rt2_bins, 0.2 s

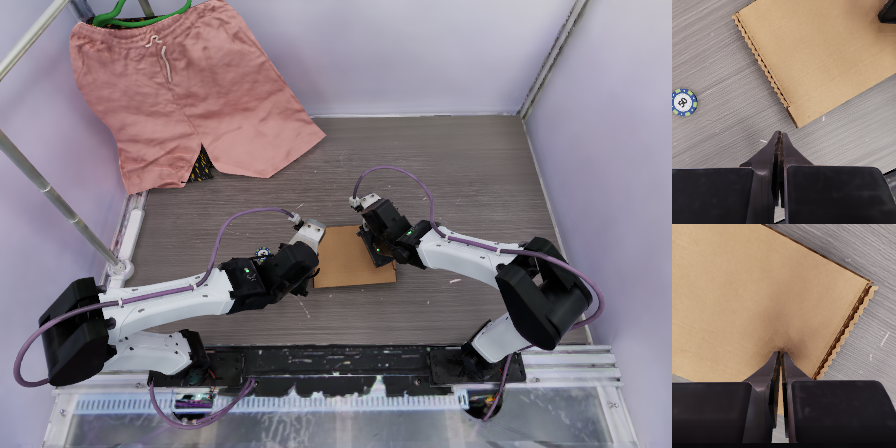R 257 -97 49, 48 27 -83, 48 -87 0, 0. L 190 68 98, 63 -31 -71, -45 -89 -1, 0. Camera -170 -9 944, 50 0 -87, -1 -100 -1

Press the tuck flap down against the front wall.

0 128 129 128 129 128 127 255 128 127 128 128 129 127 255
